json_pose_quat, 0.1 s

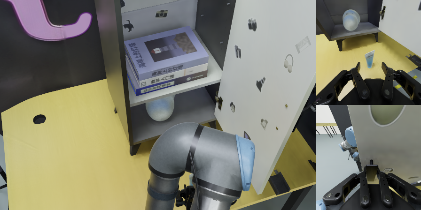R 268 -223 557, -2 82 -57, 100 3 0, 33. L 321 10 139, 78 -32 -54, -37 -93 1, 71. Camera -190 322 1307, 60 -20 -77, -32 -95 0
{"right": {"position": [0.268, -0.223, 0.557], "rotation": [0.331, -0.618, -0.636, -0.323], "gripper": 0.033}, "left": {"position": [0.321, 0.010, 0.139], "rotation": [0.093, 0.863, -0.164, 0.468], "gripper": 0.071}}

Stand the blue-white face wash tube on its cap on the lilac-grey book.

{"right": {"rotation": [0.331, -0.618, -0.636, -0.324], "gripper": 0.000}, "left": {"position": [0.325, 0.009, 0.123], "gripper": 0.070}}
